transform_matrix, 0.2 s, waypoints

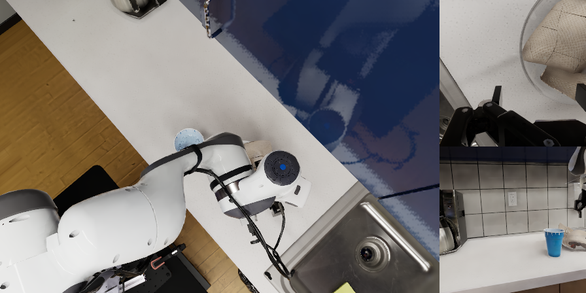R 523 -172 155, 0 -3 -100, 39 92 -2, 87. Camera 356 -176 1174, 15 18 -97, 74 -68 -1
matrix: -0.921 0.389 0.005 0.523 0.389 0.921 -0.027 -0.172 -0.015 -0.023 -1.000 0.155; gripper: 0.087

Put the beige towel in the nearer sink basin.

matrix: -0.963 0.266 0.051 0.525 0.265 0.964 -0.015 -0.105 -0.053 -0.001 -0.999 0.153
